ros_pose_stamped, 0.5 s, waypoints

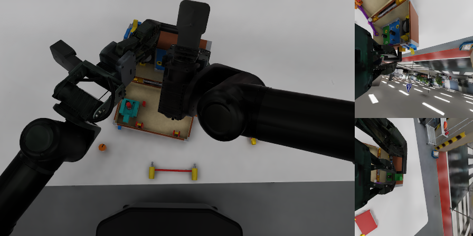R 581 -39 172, 59 -12 -80, -18 -98 2, 28. L 622 38 193, 77 -54 -34, 36 -8 93, 17. Camera 303 -1 843, 17 -1 -98, 2 -100 2
right_pose: {position: {x: 0.5808, y: -0.0389, z: 0.1723}, orientation: {x: 0.945, y: -0.085, z: 0.314, w: 0.037}}
right_gripper: {position: 0.0275}
left_pose: {position: {x: 0.6224, y: 0.0381, z: 0.1929}, orientation: {x: 0.699, y: 0.427, z: 0.227, w: 0.527}}
left_gripper: {position: 0.0175}

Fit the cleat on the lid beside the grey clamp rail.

right_pose: {position: {x: 0.5799, y: -0.0370, z: 0.1721}, orientation: {x: 0.945, y: -0.082, z: 0.314, w: 0.033}}
right_gripper: {position: 0.0429}
left_pose: {position: {x: 0.6188, y: 0.0375, z: 0.1834}, orientation: {x: 0.703, y: 0.430, z: 0.223, w: 0.520}}
left_gripper: {position: 0.0298}
